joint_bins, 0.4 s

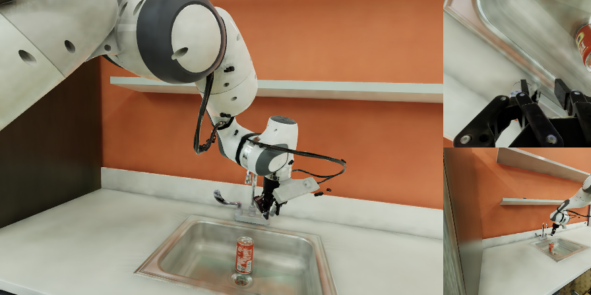R joints -41 44 17 -91 3 152 -77, 707 -320 186, 37 4 -93, -64 74 -22, 35. Camera -78 -356 519, 95 27 -15, 28 -96 5

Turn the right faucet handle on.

128 128 128 127 127 128 128 108
